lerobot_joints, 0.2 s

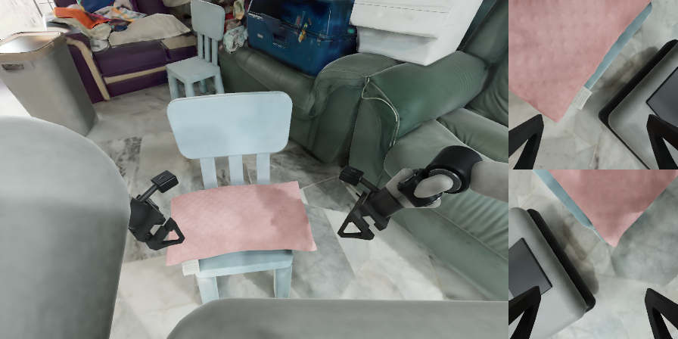R joints -31 70 -49 -120 48 45 -26, 412 -163 489, 8 49 -87, 78 -58 -25, 89. L joints -36 88 -60 -118 55 27 -25, 384 263 497, 20 -46 -87, -67 -71 21, 89. Torso joints 280. Base. Camera 61 58 1005, 72 1 -69, 2 -100 0
{"right_j1.pos": -31.3, "right_j2.pos": 69.6, "right_j3.pos": -49.4, "right_j4.pos": -120.3, "right_j5.pos": 47.6, "right_j6.pos": 45.3, "right_j7.pos": -26.5, "right_grip.pos": 99, "left_j1.pos": -36.1, "left_j2.pos": 87.5, "left_j3.pos": -60.1, "left_j4.pos": -118.1, "left_j5.pos": 54.6, "left_j6.pos": 26.7, "left_j7.pos": -25.0, "left_grip.pos": 99, "t1.pos": 280.0, "forward.pos": 0.0, "left.pos": 0.0, "turn_left.pos": 0.0}

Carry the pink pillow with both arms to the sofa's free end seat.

{"right_j1.pos": -28.5, "right_j2.pos": 68.5, "right_j3.pos": -47.3, "right_j4.pos": -117.2, "right_j5.pos": 53.4, "right_j6.pos": 42.7, "right_j7.pos": -23.4, "right_grip.pos": 99, "left_j1.pos": -33.5, "left_j2.pos": 87.9, "left_j3.pos": -60.0, "left_j4.pos": -114.5, "left_j5.pos": 60.8, "left_j6.pos": 21.7, "left_j7.pos": -24.2, "left_grip.pos": 99, "t1.pos": 280.0, "forward.pos": 0.0, "left.pos": -0.2, "turn_left.pos": 0.0}
